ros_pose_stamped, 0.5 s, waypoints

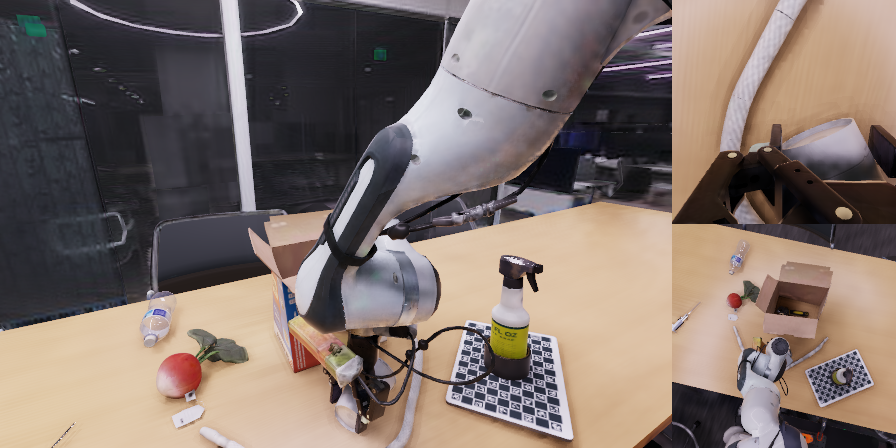R 468 253 35, -4 17 -99, 98 20 0, 70. Camera 70 440 512, 88 -38 -30, -40 -92 -2
pose: {position: {x: 0.4679, y: 0.2526, z: 0.0353}, orientation: {x: -0.629, y: -0.772, z: -0.052, w: 0.068}}
gripper: {position: 0.0699}

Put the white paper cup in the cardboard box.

pose: {position: {x: 0.4734, y: 0.2388, z: 0.0364}, orientation: {x: -0.508, y: -0.857, z: -0.050, w: 0.068}}
gripper: {position: 0.0696}
